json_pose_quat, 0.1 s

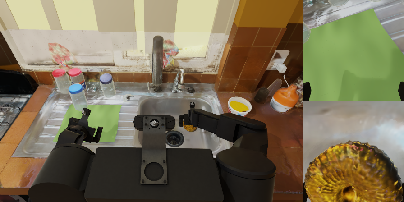R 542 -225 22, 34 -3 -94, -5 -100 1, 99. L 353 284 236, 83 -13 -55, -26 -95 -17, 97. Camera -185 6 907, 72 1 -69, 1 -100 1
{"right": {"position": [0.542, -0.225, 0.022], "rotation": [0.012, 0.985, -0.024, 0.171], "gripper": 0.099}, "left": {"position": [0.353, 0.284, 0.236], "rotation": [0.013, -0.865, 0.157, -0.477], "gripper": 0.097}}

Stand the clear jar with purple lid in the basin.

{"right": {"position": [0.548, -0.220, 0.052], "rotation": [0.005, 0.983, -0.015, 0.182], "gripper": 0.100}, "left": {"position": [0.354, 0.318, 0.256], "rotation": [0.016, -0.872, 0.167, -0.459], "gripper": 0.094}}
